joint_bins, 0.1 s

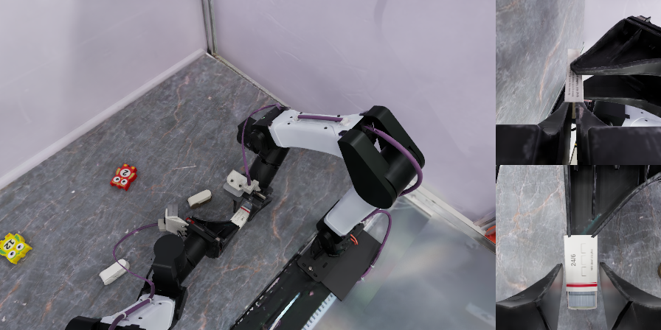R joints -1 86 49 -67 -54 -108, 198 -188 83, -14 81 -57, 99 17 1, 37. L joints -56 119 48 55 23 -82, 195 -156 76, 18 -95 -25, 4 -25 97, 3. Camera -1 8 805, 34 -36 -87, -72 -70 1

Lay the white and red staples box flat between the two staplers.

128 129 129 127 128 127 179 128 128 128 128 128 128 15
